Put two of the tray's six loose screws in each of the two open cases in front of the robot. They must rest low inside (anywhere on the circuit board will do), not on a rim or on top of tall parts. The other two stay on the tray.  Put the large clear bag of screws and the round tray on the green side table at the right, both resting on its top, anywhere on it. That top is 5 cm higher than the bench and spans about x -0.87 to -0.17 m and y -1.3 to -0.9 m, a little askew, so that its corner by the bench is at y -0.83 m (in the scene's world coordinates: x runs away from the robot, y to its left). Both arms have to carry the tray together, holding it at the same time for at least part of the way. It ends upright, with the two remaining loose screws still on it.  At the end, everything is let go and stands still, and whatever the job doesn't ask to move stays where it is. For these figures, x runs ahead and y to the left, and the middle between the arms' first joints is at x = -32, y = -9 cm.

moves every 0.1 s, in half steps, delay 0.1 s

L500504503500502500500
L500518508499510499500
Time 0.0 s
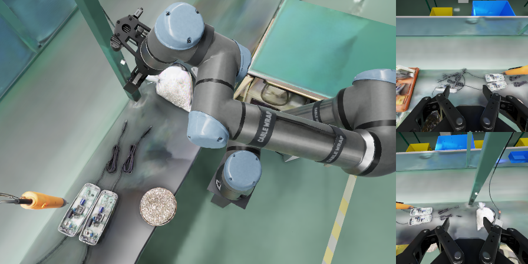C571 R459660351457588522547501588087 L374659189458588522545499589087

L501540521497522497500
L502566537496536496500
L505594553496552493500
L512620568495566491500
L520642583495580491500
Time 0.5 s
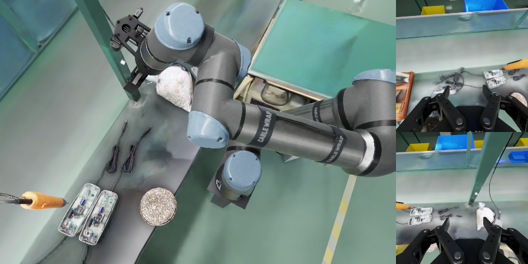C571 R459660351457588522547501588087 L375666193463589526557500582087

L535662596495592491500
L550678606497602491500
L570690613499610493500
L591696618502614493500
L611698618506618495500
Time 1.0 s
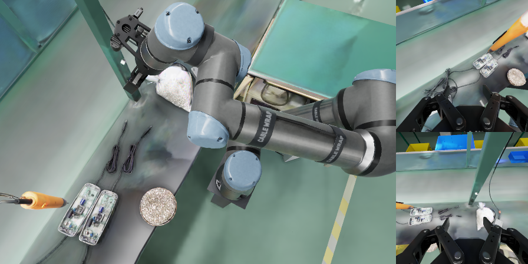C571 R459660351457588522547501588087 L380690207483592536589498546087

L629696615511618495500
L645690608514618495500
L658680599519614496500
L666666586521608496500
L667650573523600498500
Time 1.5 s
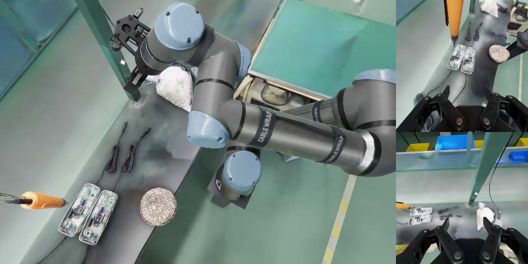C571 R459660351457588522547501588087 L397717223508590543600495493087

L664632561523592498500
L654612548523580498500
L637592536520568498500
L614572525517554498500
L583552515514540498500
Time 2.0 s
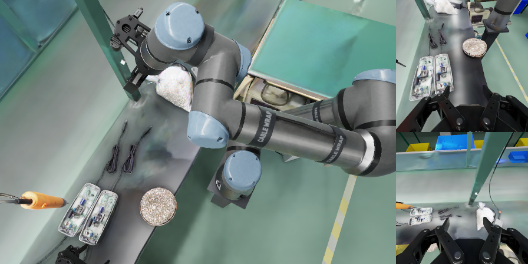C571 R459660351457588522547501588087 L423739233532584543583498444087

L553532510509526497500
L531518504504514499500
L516510502503508500500
L507506502
L504502502
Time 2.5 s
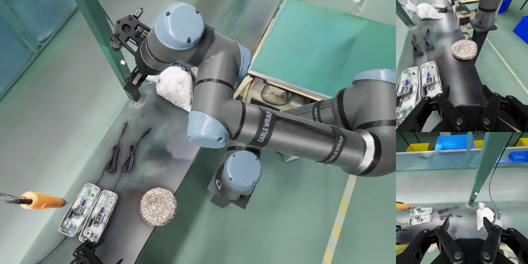C571 R459660351457588522547501588087 L431744234538582542574500433087

hold
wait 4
R496510507
R486536524500496494500
R471576551502492487500
R465626585501488480500
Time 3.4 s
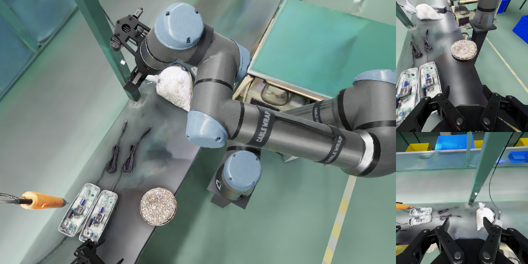C571 R458661352457588522547501588087 L431744235539582542573500432087

R468678621499484473500
R484724649497482470500
R494686626495484477500
R520708635492482477500
R548722639489482480500
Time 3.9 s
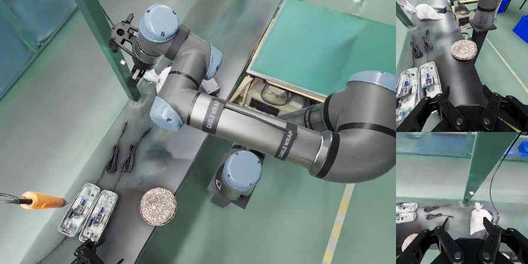C571 R454686368467593519539495592087 L431744235539582542574500432087

R546678608492486486500
R567692607491484487500
R582686596489486491500
R586678586489486491500
R577646568489488494500
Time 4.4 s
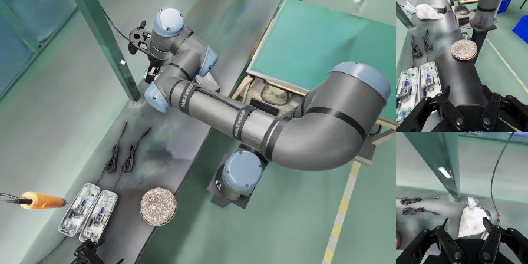C571 R461712384473596513532497595087 L431744235539582542574500432087

R557600543493492496500
R536560524496496498500
R519532512
R510516505
R504508502
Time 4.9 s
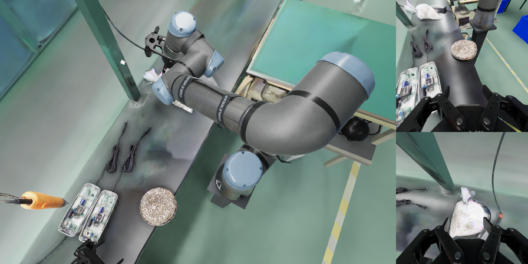C571 R470729392475597507528500596087 L431744235539582542574500432087

R501504501
hold
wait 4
R490504504500498503500
R480510508
R470514512503496506500
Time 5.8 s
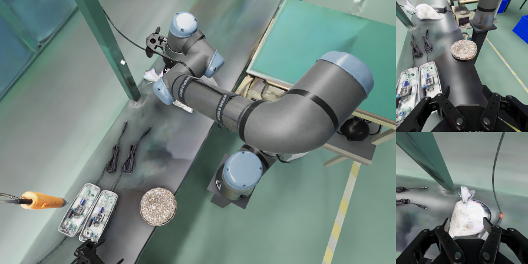C571 R470730393475597507528500596087 L431744235539582542574500432087

R464516514503496509500
R460518516503496509500
R460520516503494509500
R460522516503494509500
R460522516503494509500
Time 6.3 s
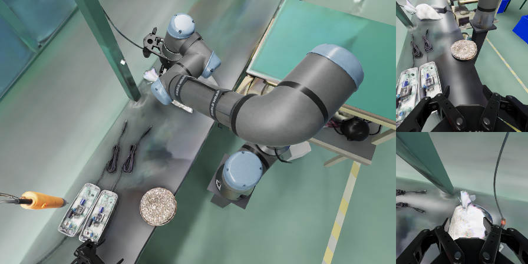C571 R465733395471596507526500597087 L431744235539582542574500432087

R461524514503496509500
R464528514501496507500
R467532512
R471536510
R474538508
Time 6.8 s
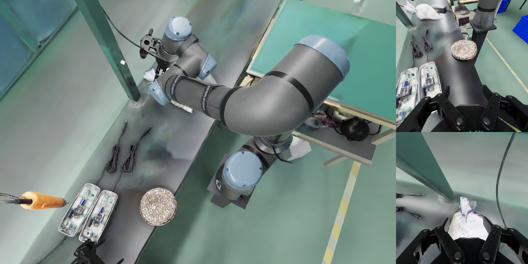C571 R460737397468594507524500597087 L431744235539582542574500432087

R479540506
R480542505
R481544504
R483546502
R484546504
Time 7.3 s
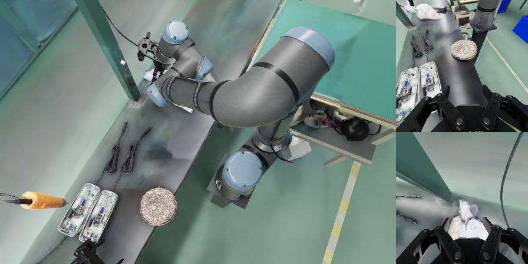C571 R457743398467594507523500597087 L431744235539582542574500432087

R484546504
R484546504
R484546504
R484546504
R489536502
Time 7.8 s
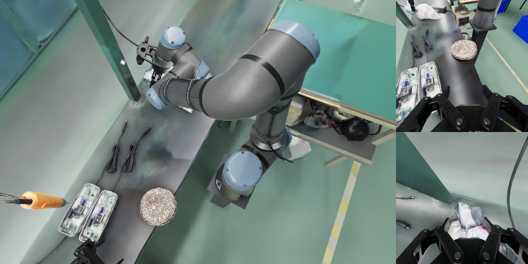C571 R454750399467594507523500597087 L431744235539582542574500432087

R493524501
R497514500
R499508499
R499504499500500500460
R499502499500500500460
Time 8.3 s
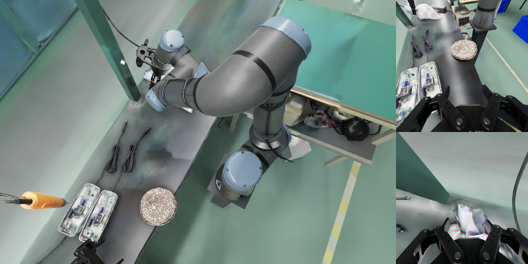C571 R453753399467594507523500597087 L431744235539582542574500432087

R500502500500500500460
hold
R500500500500500500460
R500500500500500500460
R500500500500500500460
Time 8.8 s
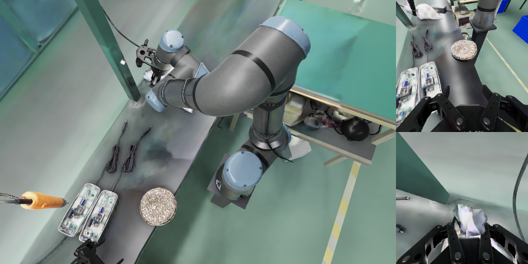C571 R453754399467594507523500597051 L431744235539582542574500432087

R501500499500500500460
R501500499500500500460
R501500499500500500460
R500500500500500500460
hold
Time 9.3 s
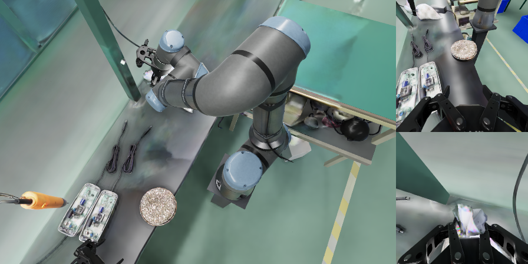C571 R453754399467594508523500597048 L431744235539582542574500432087

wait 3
R500492500503500506490
R500486500504500513490
R501480499506500521490
R500472500506500527490
R501466501509500530490
R501462501507500531490
R501458501507500531490
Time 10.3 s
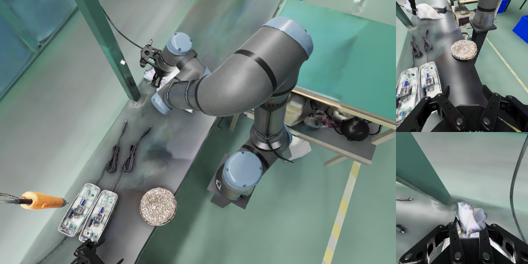C571 R453752398459591509523500597045 L431744235539582542574500432087

R501456501507500531490
R501452501509500533490
R501450501509500533490
R504450502510500531490
R504450502510500531490
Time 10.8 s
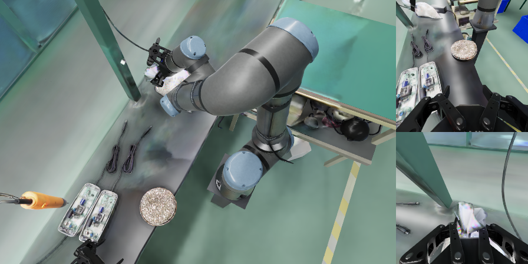C571 R454746398444582513524501597044 L431744235539582542574500432087

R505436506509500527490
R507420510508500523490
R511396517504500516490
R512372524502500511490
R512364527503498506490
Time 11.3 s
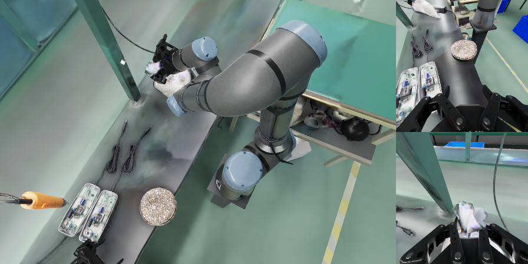C571 R455737399434574516524501597043 L431744235539582542574500432087

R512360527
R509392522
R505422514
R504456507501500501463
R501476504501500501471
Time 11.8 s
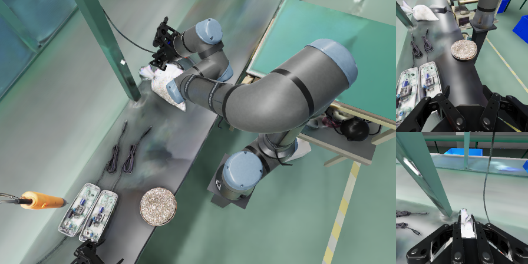C571 R456721402433573516523500597028 L431744235539582542574500432087

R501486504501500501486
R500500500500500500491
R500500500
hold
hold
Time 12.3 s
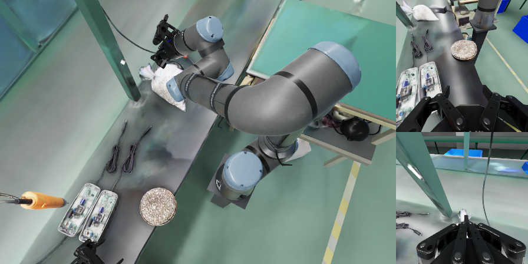C571 R457719403433572516523500597000 L431744235539582542574500432087

R500508497499502493540
R500516497496502484540
R499522496494504479540
R500524494492504474540
R500526494492506471540
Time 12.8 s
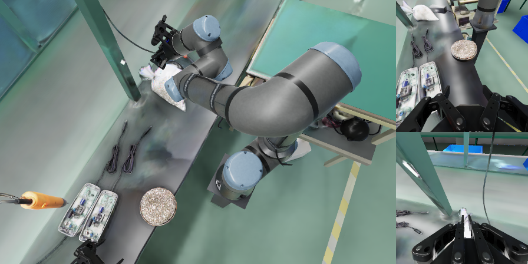C571 R457720402436575516524500597013 L431744235539582542574500432087

R500520494495504477540
R502520496494504479540
R500518497495504480540
R500518497495504480536
R500516497495504483522
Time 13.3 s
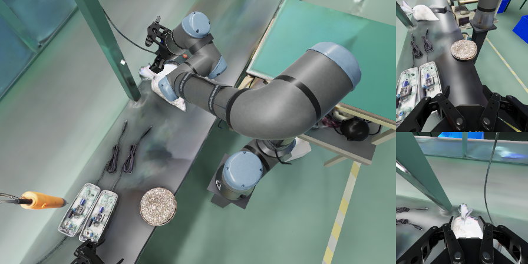C571 R457723402446583514526501597066 L431744235539582542574500432087

R500516497495504483509
R500512497496502487507
R500510497498502489500
R500510497498502489500
R500510497498502489500
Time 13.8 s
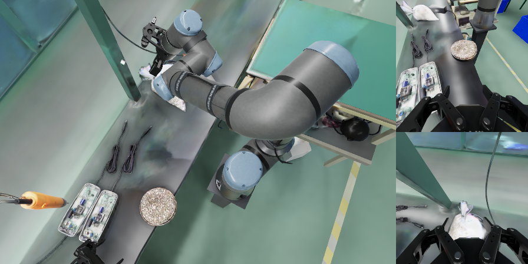C571 R457726401454588513528501596087 L431744235539582542574500432087

R500510497498502489500
R499510499496502490500
R499510499497502491500
R499510499497502491500
R500512497497502491500
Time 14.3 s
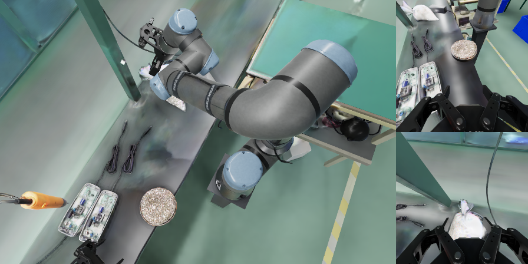C571 R457727401459590512529500596087 L431744235539582542574500432087

R500510497497502491500
R500510497497502491500
R499510499497502491500
R499512499497502491500
R499512499496502490500
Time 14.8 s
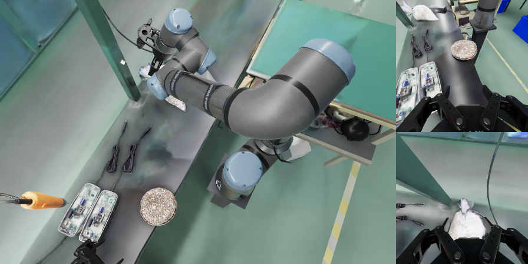C571 R457728401463592511530500596087 L431744235539582542574500432087

R500512497496502490500
R500510500497500491500
R500508500
R500506500
R500504500
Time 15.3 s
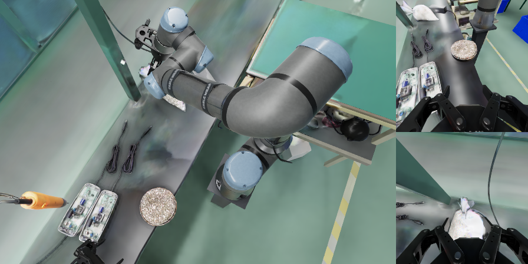C571 R457729400467594510530500595087 L431744235539582542574500432087

hold
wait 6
R496510501
R491520503
R489530505
R487538504
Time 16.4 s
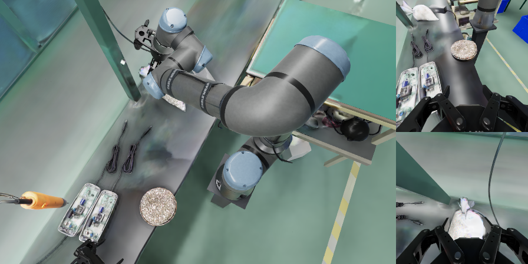C571 R457730401468594510530500595087 L431744235539582542574500432087

R486542505
R486544505
R486544505
R487546504
R486546502
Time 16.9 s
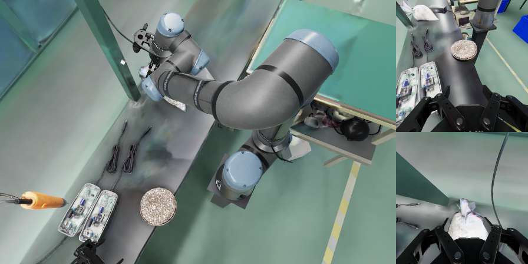C571 R454736402468594510530500595087 L431744235539582542574500432087

R486546502
R490536501
R491534503
R491530503
R493528501
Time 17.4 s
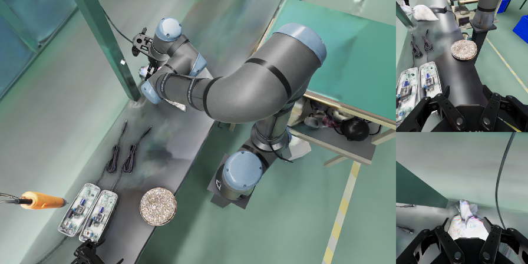C571 R452742402468594510530500595087 L431744235539582542574500432087

R493528501
R493528501
R493526501
R494524500
R494522500
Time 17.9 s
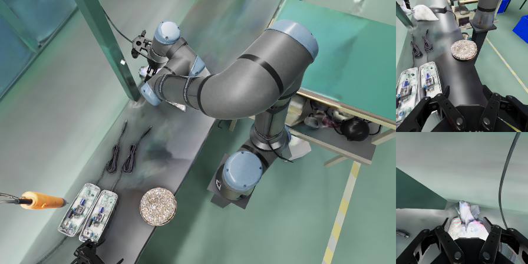C571 R451746403468594510530500595087 L431744235539582542574500432087

R496520501
R496520501
R497518500
R497516500
R497514500
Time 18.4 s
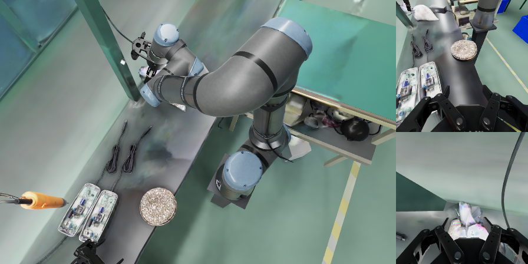C571 R450749403468594510530500595087 L431744235539582542574500432087

R497512500
R499512499
R499512499
R500510500
R500510500
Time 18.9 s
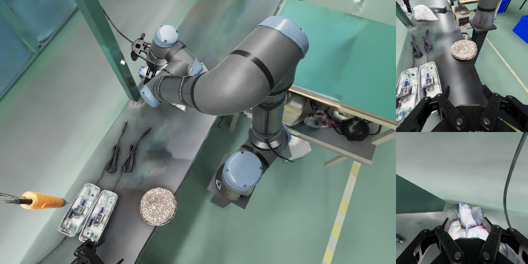C571 R449750403468594510530500595087 L431744235539582542574500432087

R500510500
R500510500
R499510499
R499510499
R499510499
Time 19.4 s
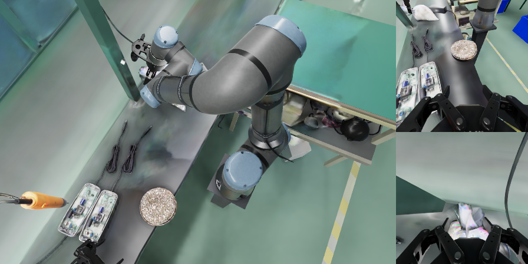C571 R449751403468594510530500595087 L431744235539582542574500432087

R499510499
R499510501
R500508500
R500506500
hold
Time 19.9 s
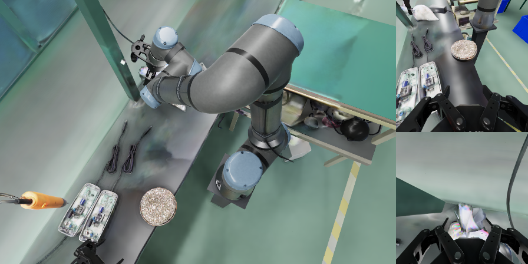C571 R449753403468594510530500595087 L431744235539582542574500432087

hold
hold
R500502500500498500460
R500500500500498500460
R500500500500498500460
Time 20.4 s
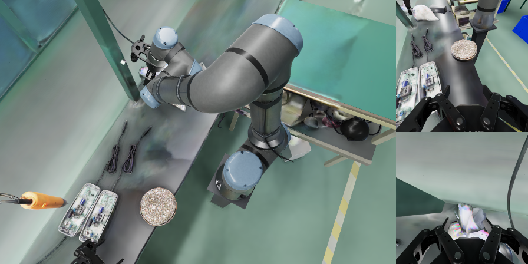C571 R449753403468594510530500595087 L431744235539582542574500432087

hold
R500500500500500500460
R500500500500500500460
R501500499500500500460
R501500499500500500460
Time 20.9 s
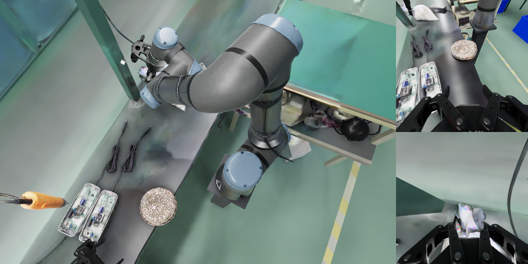C571 R448753403468594510529500596048 L431744235539582542574500432087

R501500499500500500460
R501500499500500500460
R501500499500500500460
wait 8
R501494499503502509490
R503486500505502514490
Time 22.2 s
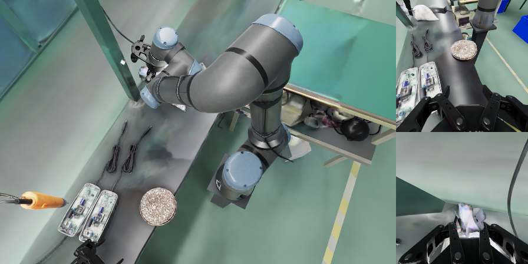C571 R448753403467594510529500596046 L431744235539582542574500432087

R503478500508502523490
R501470501509500527490
R501464501510500531490
R500460500512500533490
R500456500510500534490
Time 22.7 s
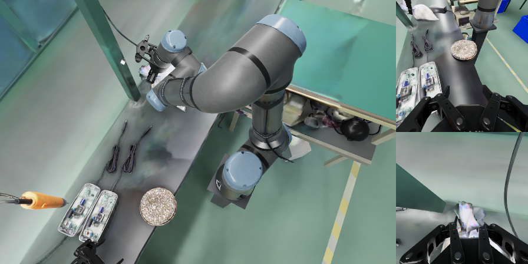C571 R449751403459591512529500596044 L431744235539582542574500432087

R503452500510500534490
R503450500510500534490
R504448499512500533490
R504448499512500533490
R504450499512500533490
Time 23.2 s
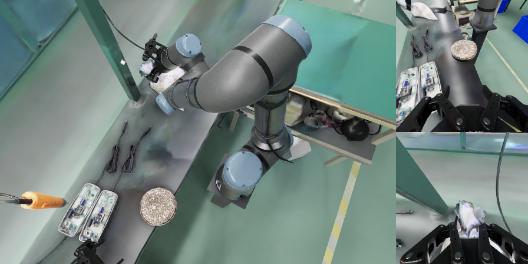C571 R449745403443581517529501596043 L431744235539582542574500432087

R503460500509500524490
R503474500505500517490
R503484500504500510490
R500490500
R500494500
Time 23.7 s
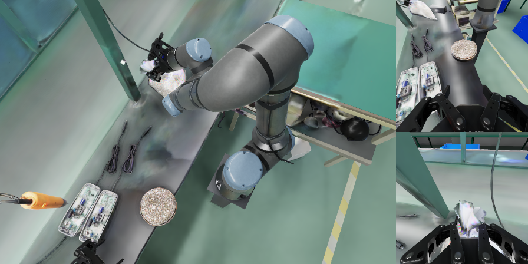C571 R450740403435573520529500596042 L431744235539582542574500432087

R499494501
R499496501
hold
hold
hold
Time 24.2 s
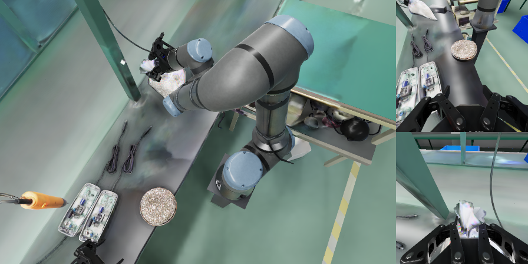C571 R450739403433572520529500596042 L431744235539582542574500432087

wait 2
R503480503
R505460509
R507436513
R508418517
R509408519
R509402519
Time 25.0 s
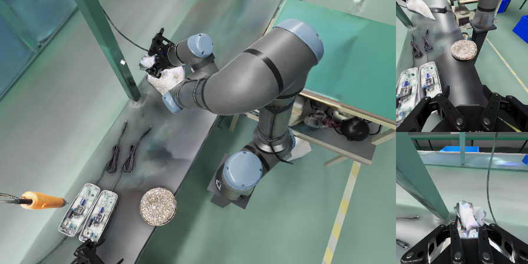C571 R451734404434572520529500596041 L431744235539582542574500432087

R509402519
R509404519
R507426513
R504448510
R503468506500500500462
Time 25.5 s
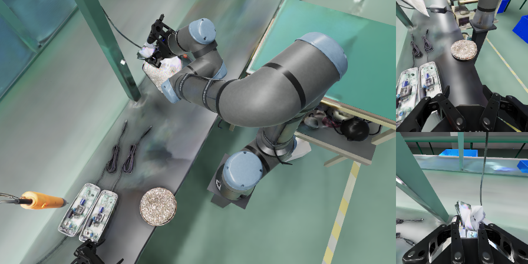C571 R452721407434572520529500596036 L431744235539582542574500432087

R500482503500500500465
R500488503500500500468
R499492501500500500470
R499494501501500501472
R499496501501500501473
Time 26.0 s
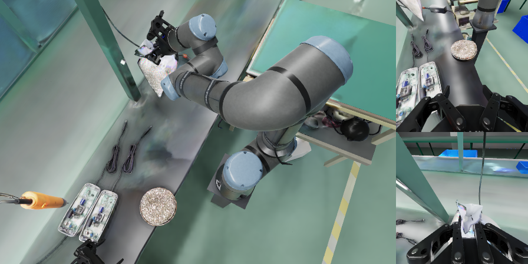C571 R452718407434572520529500596027 L431744235539582542574500432087

R500498500501500501473
hold
hold
hold
R501504499
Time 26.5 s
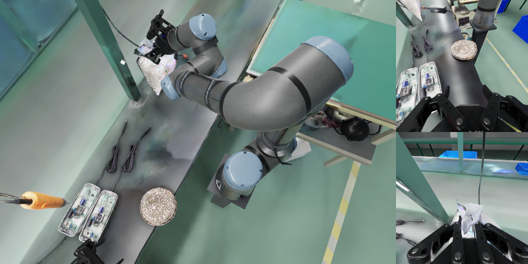C571 R452717407433572521529500596026 L431744235539582542574500432087

R501504499
R501504499
hold
R500494500
R500482500
R500472500
R499462501
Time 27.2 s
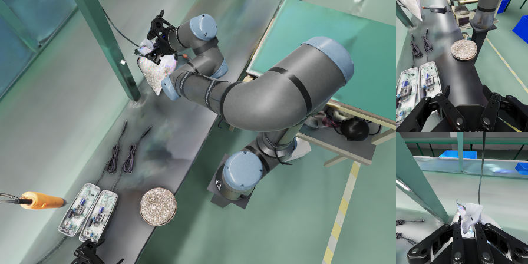C571 R452717407434572520529500596026 L431744235539582542574500432087

R497456503
R497454503
R499462501
R499472501
R499480501
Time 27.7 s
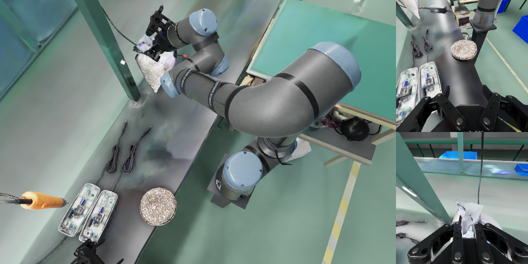C571 R452712407434572520529500596025 L431744235539582542574500432087

R497488503
R497490503
R497492503
R497494503
R499496501
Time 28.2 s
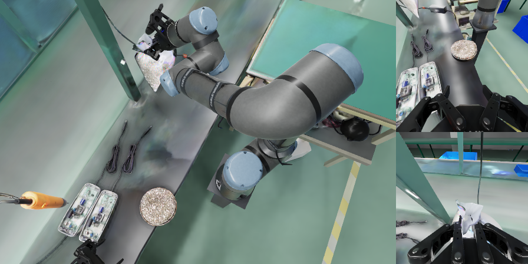C571 R452711407434572520529500596025 L431744235539582542574500432087

hold
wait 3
R503490503498500504490
R505480509495500510490
R507470513494500514490
R508464517492502518490
